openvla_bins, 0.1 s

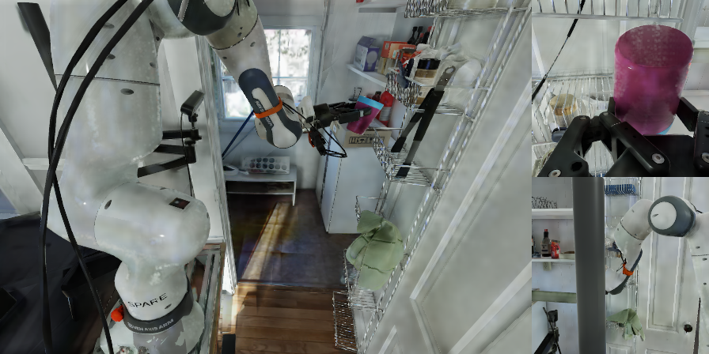R 311 -219 735, 98 -18 -8, -2 -50 87, 73. Camera 592, 0 -85 -53

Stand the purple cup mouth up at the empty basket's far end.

128 128 128 129 130 127 94
